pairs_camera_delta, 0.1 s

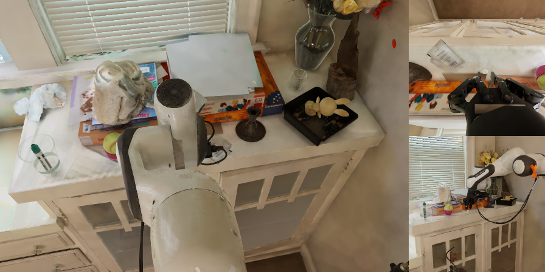R -80 9 921, -7 27 96, -98 14 -11, 35. Camera 757, 0 -63 -78

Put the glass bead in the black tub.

position x=-3 y=+0 z=+17 rotation rx=-0.8 ry=+0.2 rz=-0.1 grip=+1
